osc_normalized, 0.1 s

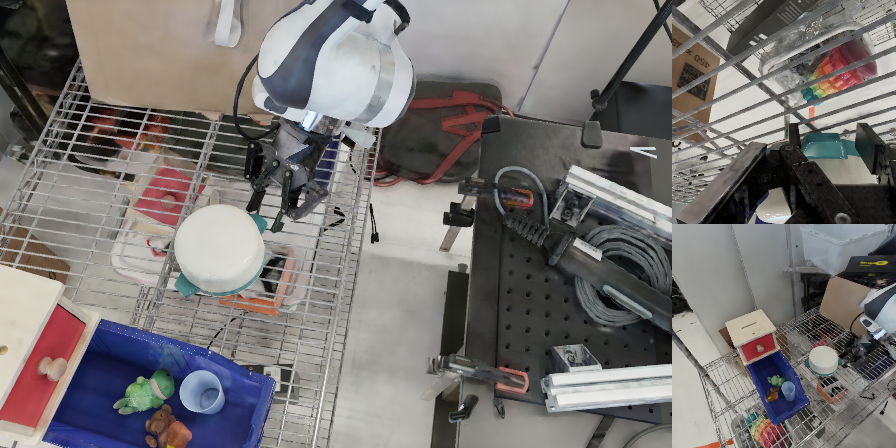R 652 -28 13, 31 55 -78, -87 50 0, 48. Camera 462 336 772, 10 -44 -89, -98 -22 0

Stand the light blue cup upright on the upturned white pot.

[0.001, 0.001, 0.004, 0.000, 0.000, 0.000, -0.09]
